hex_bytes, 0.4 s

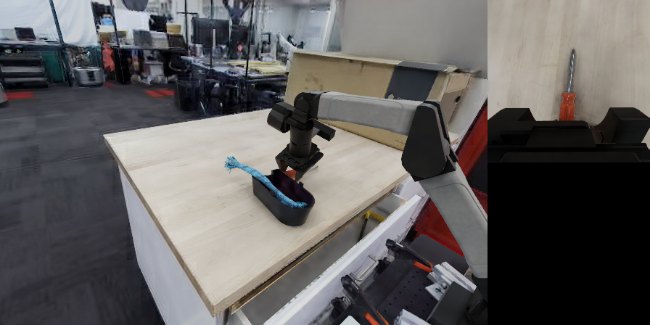R 170 375 617, 21 89 41, 70 16 -70, 49. Camera 393, 4 48 88, 100 -8 0

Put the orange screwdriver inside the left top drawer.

7E28057ED8107F57EDEAD
